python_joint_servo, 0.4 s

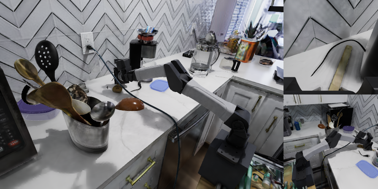R joints 6 165 140 0 31 14, 715 1 11, 83 -42 -36, -46 -89 -2, 40. Camera -6 583 474, 57 -64 -52, -72 -69 6
arm.servo_j([0.109, 2.882, 2.450, 0.005, 0.533, 0.253])
arm.gripper.move(0.040)

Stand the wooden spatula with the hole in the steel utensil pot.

arm.servo_j([0.093, 2.823, 2.475, -0.280, 0.500, 0.329])
arm.gripper.move(0.024)
